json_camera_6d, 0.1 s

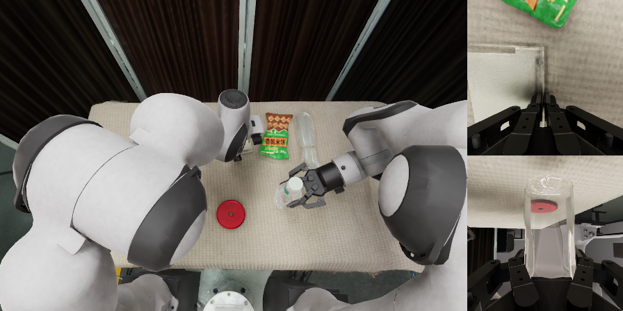R 161 117 763, -88 43 20, 33 86 -38, 50. L 4 -10 930, 1 40 92, 20 90 -39, 3. Camera 876, -1 -40 -92
{"right": {"position": [0.161, 0.117, 0.763], "rotation": [0.332, 0.271, 0.904, 0.333, 0.863, -0.381], "gripper": 0.050}, "left": {"position": [0.004, -0.010, 0.930], "rotation": [0.979, -0.190, 0.071, 0.203, 0.898, -0.391], "gripper": 0.003}}

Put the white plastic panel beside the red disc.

{"right": {"position": [0.161, 0.117, 0.764], "rotation": [0.331, 0.269, 0.904, 0.334, 0.863, -0.379], "gripper": 0.010}, "left": {"position": [0.004, -0.014, 0.922], "rotation": [0.979, -0.193, 0.069, 0.205, 0.897, -0.392], "gripper": 0.000}}
